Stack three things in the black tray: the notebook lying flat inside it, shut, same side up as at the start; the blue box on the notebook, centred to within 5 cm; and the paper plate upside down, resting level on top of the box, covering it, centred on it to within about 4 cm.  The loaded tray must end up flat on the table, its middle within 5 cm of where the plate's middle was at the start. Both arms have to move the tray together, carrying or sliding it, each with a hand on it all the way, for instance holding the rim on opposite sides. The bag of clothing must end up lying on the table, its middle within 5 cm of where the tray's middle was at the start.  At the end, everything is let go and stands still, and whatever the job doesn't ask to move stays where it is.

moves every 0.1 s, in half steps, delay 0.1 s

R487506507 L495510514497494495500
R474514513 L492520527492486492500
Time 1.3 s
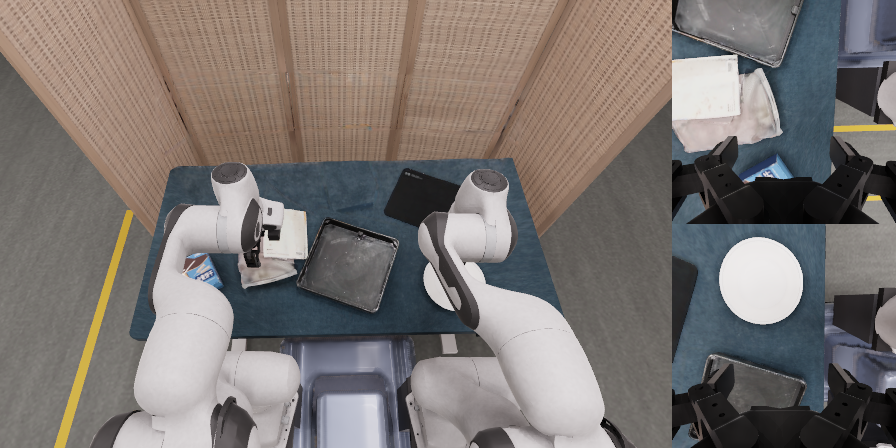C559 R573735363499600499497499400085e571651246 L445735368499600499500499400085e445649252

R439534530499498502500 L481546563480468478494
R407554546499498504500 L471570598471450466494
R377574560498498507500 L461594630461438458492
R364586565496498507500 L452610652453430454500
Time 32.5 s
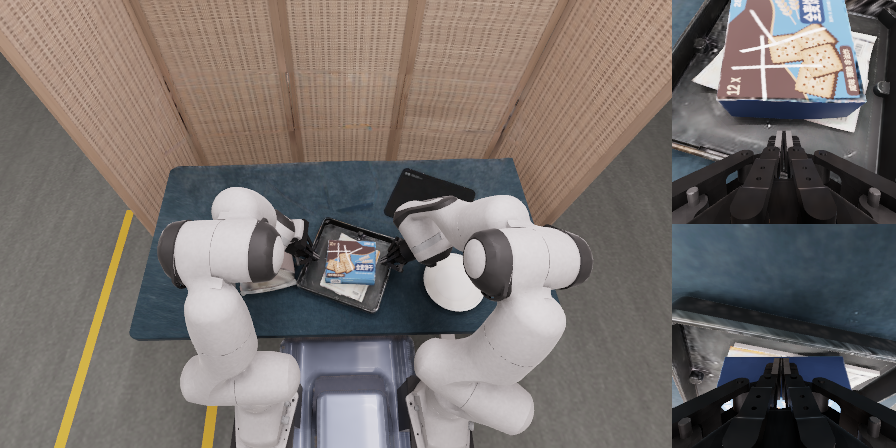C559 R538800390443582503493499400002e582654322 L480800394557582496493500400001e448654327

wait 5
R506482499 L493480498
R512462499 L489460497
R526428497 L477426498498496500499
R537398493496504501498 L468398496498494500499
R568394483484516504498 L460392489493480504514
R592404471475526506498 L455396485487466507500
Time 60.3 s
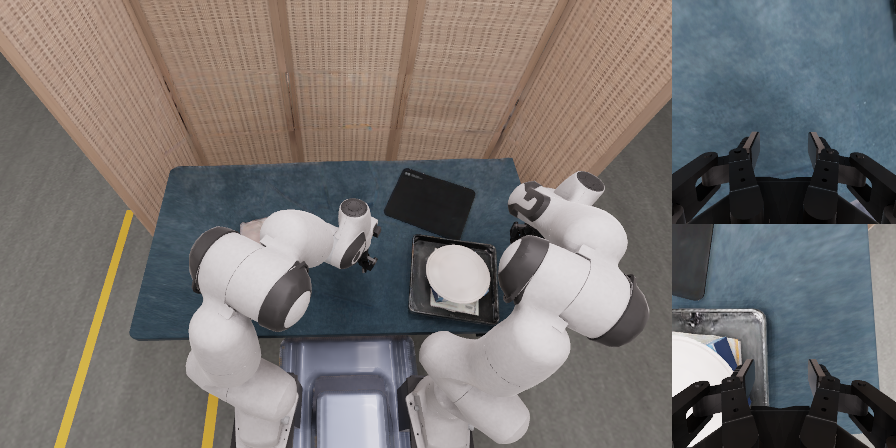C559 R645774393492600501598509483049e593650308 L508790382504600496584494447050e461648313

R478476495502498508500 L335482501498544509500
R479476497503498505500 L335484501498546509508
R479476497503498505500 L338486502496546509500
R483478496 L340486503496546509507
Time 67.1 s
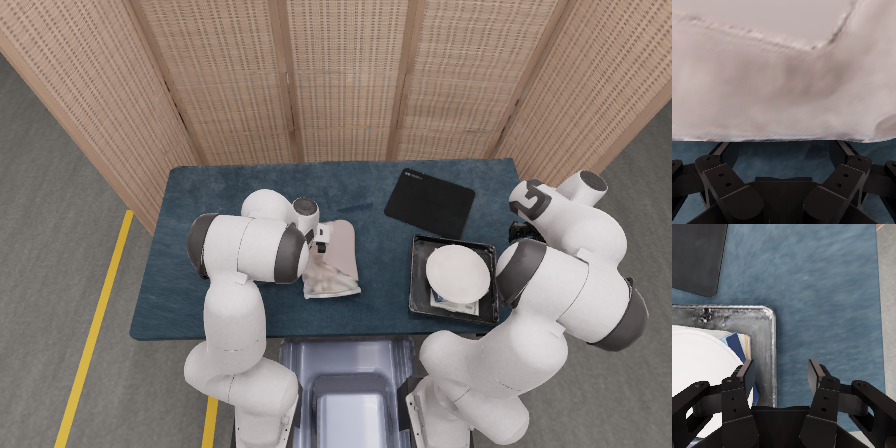C559 R643771392489599503598511484049e591648306 L468810397486599501498500400084e460657331

L584498491
L562498499
L543498506
L523498511
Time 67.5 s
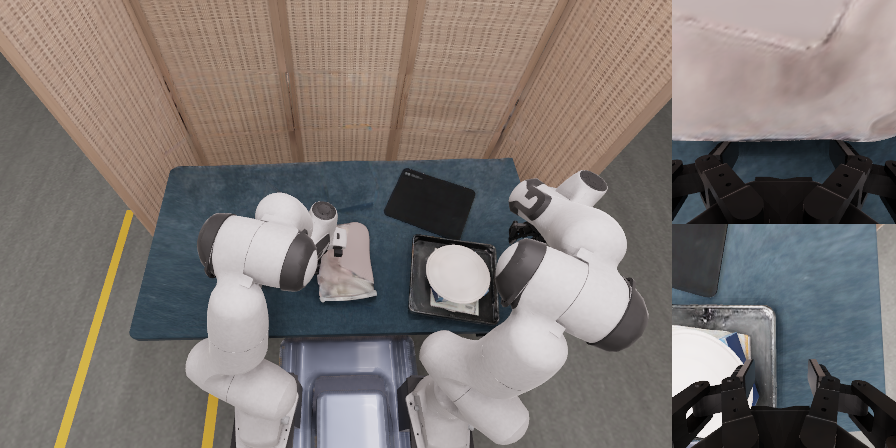C559 R643771392489599503598511484049e591648306 L479810394486599501498501400084e463657329

L511500512
L507500511
L507500511
L507500511
L507500511
L507502511
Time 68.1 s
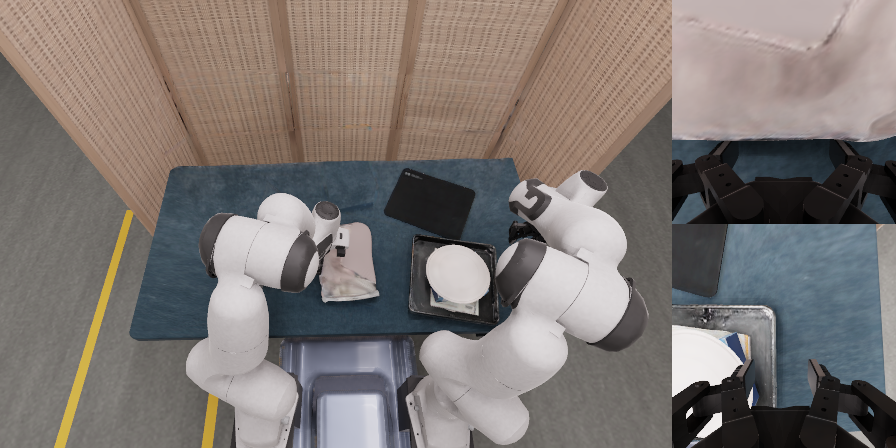C559 R643771392489599503598511484049e591648306 L480809395486599501498501400084e464657329

L506502509
L503504505
L501506504
L499508502
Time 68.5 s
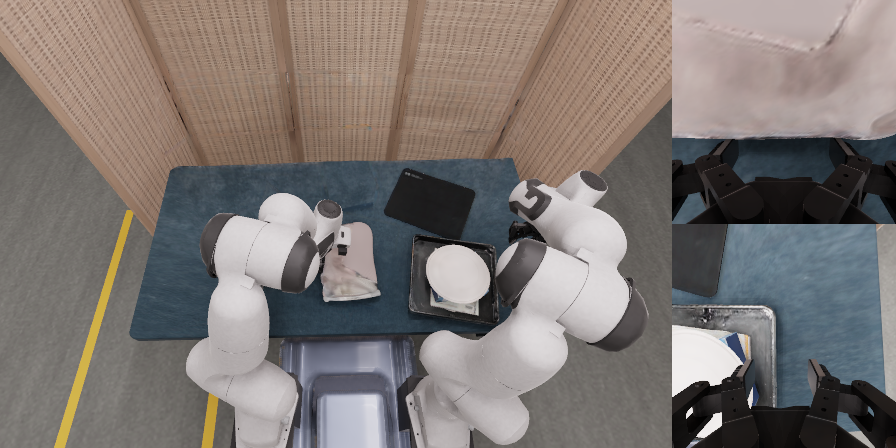C559 R643771392489599503598511484049e591648306 L481809396485599501498501400084e464657329

L498508500
L498506500
hold
hold
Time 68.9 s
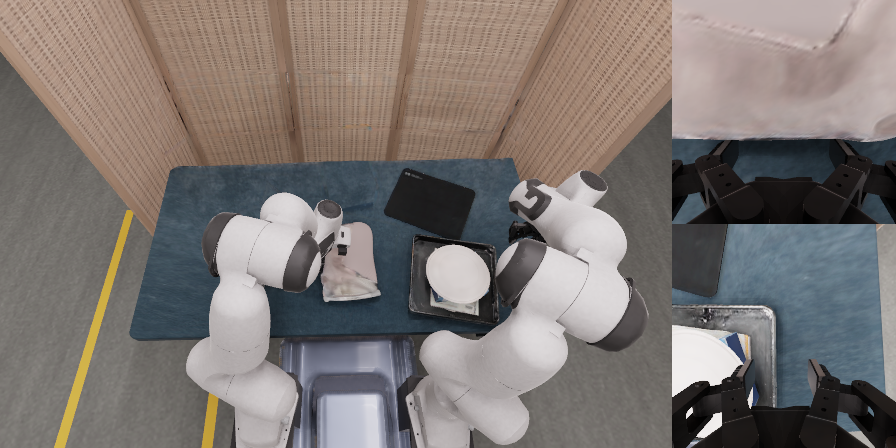C559 R643771392489599503598511484049e591648306 L481810396485599501499500400084e465658329

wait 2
L492492500
L485486500
L475454500
L467422500
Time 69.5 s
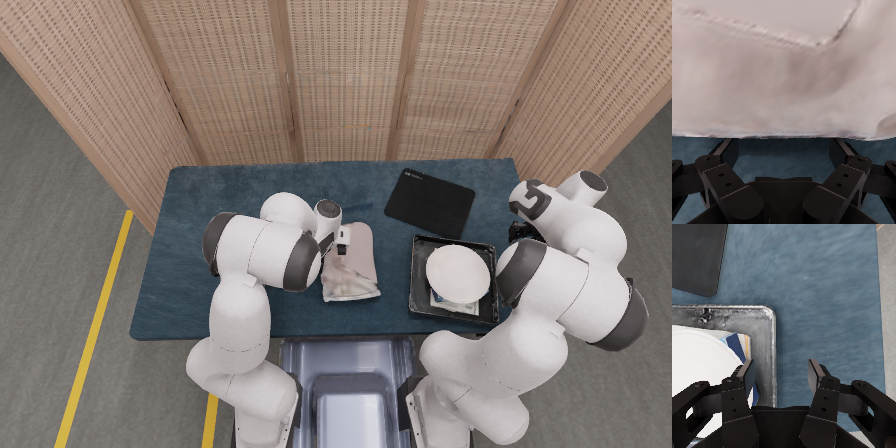C559 R643771392489599503598511484049e591648306 L480809396485599501500501400084e464657328

L466376496
L466342490
L469338485
L472346478
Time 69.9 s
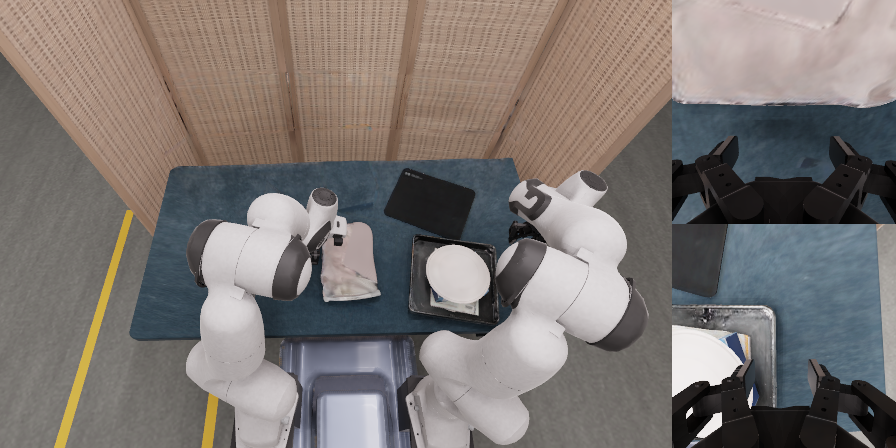C559 R643771392489599503598511484049e591648306 L476793400484599501500501400084e459651320

L476386471
L478422469
L482460470
L484484471
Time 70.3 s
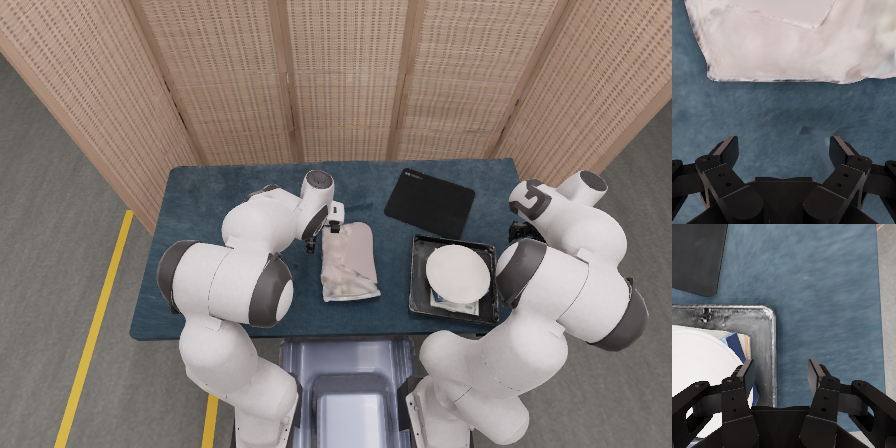C559 R643771392489599503598511484049e591648306 L475778399485599502500502400084e454646309

L485494475
L486498477
L487496481
L487494483
